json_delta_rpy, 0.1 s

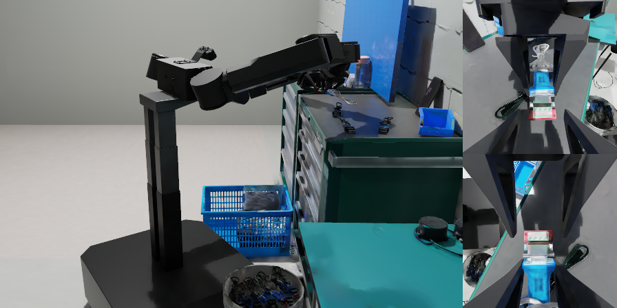R 642 -224 81, 2 42 -91, 100 -7 0, 32. L 645 -177 82, -6 -94 -35, -100 7 -1, 48. Base. Camera -712 -1652 509, 50 80 -34, 85 -53 0

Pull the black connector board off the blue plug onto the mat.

{"right": {"grip": 0.10}, "left": {"position": {"x": -0.7, "y": -7.9, "z": -0.9}, "rotation": {"roll": -0.8, "pitch": 0.3, "yaw": 0.0}}}
